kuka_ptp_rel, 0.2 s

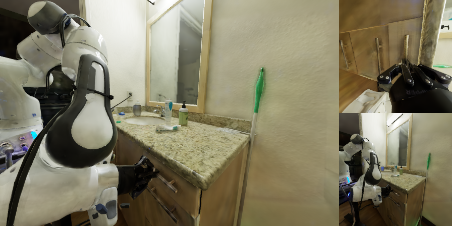R joints -67 57 -32 -109 110 94 -63, 147 -605 -83, 89 -27 -37, 34 -15 93, 13. Camera -176 -797 202, 91 39 -14, 40 -92 3

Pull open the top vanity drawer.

PTP_REL {A1 0.67, A2 -1.61, A3 -2.59, A4 -2.16, A5 -3.38, A6 1.70, A7 0.74}
GRIP(0.5)
